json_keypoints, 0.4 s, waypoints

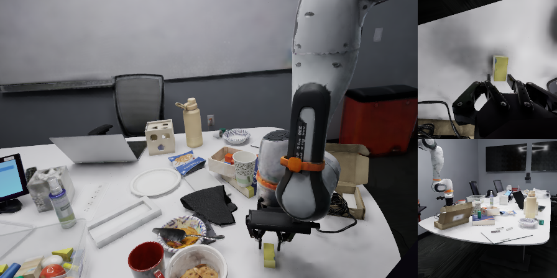R 388 190 25, 3 3 -100, 70 72 4, 47. Camera 21 593 607, 77 -49 -41, -56 -82 -8
{"arm": {"points": [384.5, 186.3, 145.2, 364.9, 165.7, 24.0, 411.4, 213.5, 26.7]}}

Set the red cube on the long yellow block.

{"arm": {"points": [387.7, 185.5, 175.5, 367.3, 163.5, 54.0, 417.1, 213.7, 57.2]}}
